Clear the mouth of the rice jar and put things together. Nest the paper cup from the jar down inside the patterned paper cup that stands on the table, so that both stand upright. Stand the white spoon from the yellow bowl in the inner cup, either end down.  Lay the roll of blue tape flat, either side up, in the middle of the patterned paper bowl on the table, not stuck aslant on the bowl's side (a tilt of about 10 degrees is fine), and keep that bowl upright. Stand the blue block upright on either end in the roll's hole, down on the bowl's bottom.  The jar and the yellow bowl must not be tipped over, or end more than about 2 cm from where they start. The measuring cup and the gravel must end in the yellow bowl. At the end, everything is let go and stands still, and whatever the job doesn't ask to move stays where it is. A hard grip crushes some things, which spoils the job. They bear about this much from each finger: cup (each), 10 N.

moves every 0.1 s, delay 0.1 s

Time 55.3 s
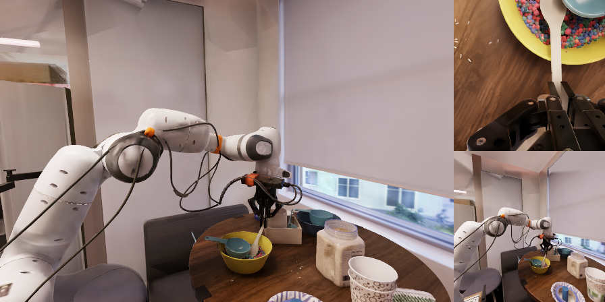C505 R531587441491599486412499548009e439515383

R507452506499495498490
R506469503498496498490
R505485503498497498490
R505497502497498499490
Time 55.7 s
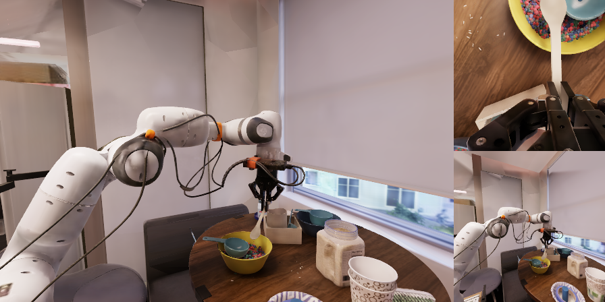C505 R533572443491599487410498544009e441517385

R504502501497498499490
R503502501497498498490
R503500500498498498490
R501498500498499498490
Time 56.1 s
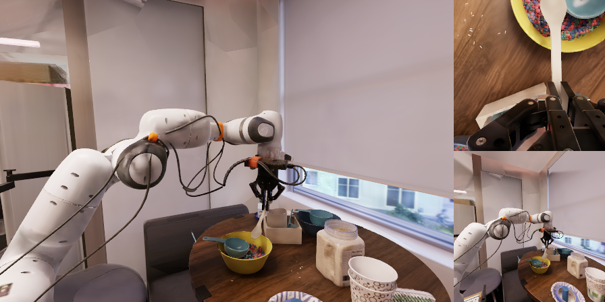C505 R533574444491599486410498544009e442519386

R501498499
R501498498
R501500497
R500500498
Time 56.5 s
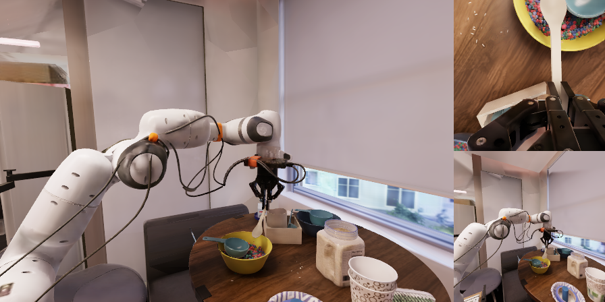C505 R534573444493599485410500543009e442519386

hold
hold
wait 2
R506495488503502497490
R513489477506505495490
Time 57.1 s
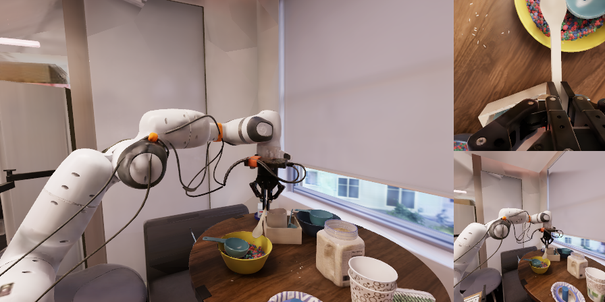C505 R534573443493599485410500543009e442518386

R519484467509507492490
R518481460511508491490
R515480458512509491490
R506486468510507494490
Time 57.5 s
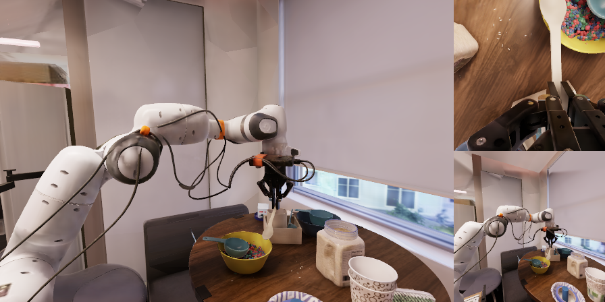C505 R542569435501599490413506549009e440514381

R504487470511507494490
R507488471511507493490
R511487468512507492490
R507490473510506494490
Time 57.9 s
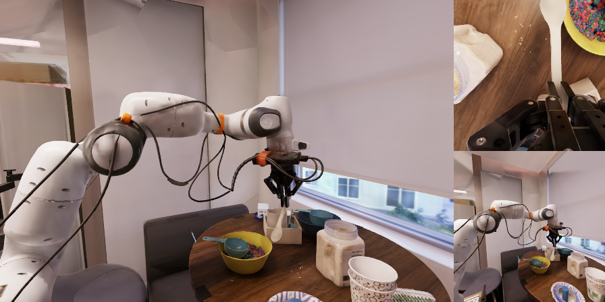C505 R547563425508600497418508556009e435508374

R507489472511506494490
R509487472512507493490
R513485468513508491490
R508488474510506493490
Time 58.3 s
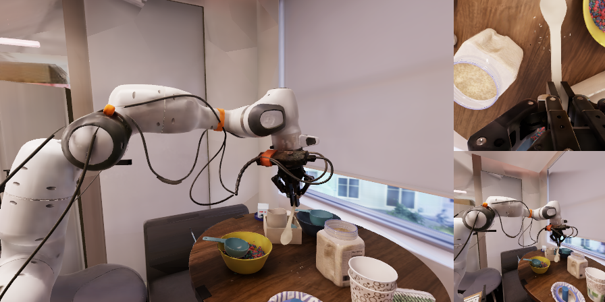C505 R553559415516599505422509562009e431505369

R508488472510506493490
R509487473511506492490
R513485470513507491490
R509488475511506493490
